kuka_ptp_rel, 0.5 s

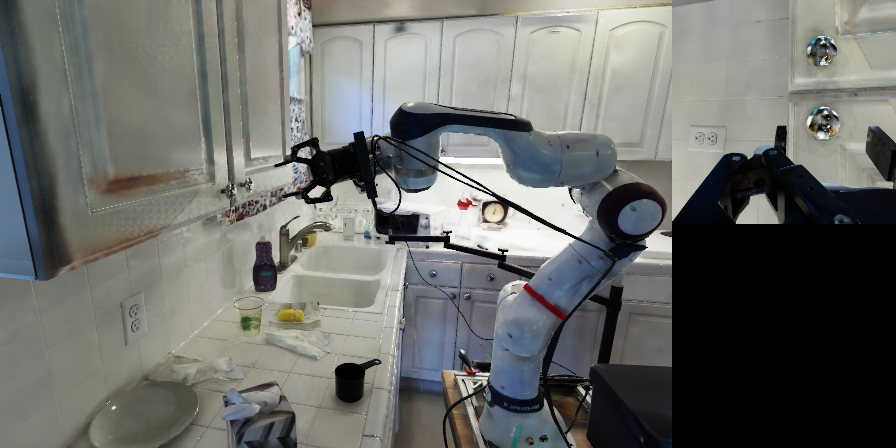R joints -19 -38 19 -129 79 152 24, 554 80 729, 90 36 -22, 24 -1 97, 59. Camera 374 864 826, 8 -97 -23, -100 -8 0

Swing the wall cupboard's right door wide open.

PTP_REL {A1 0.17, A2 -0.02, A3 0.01, A4 -0.06, A5 0.26, A6 0.42, A7 -0.16}
GRIP(58.1)
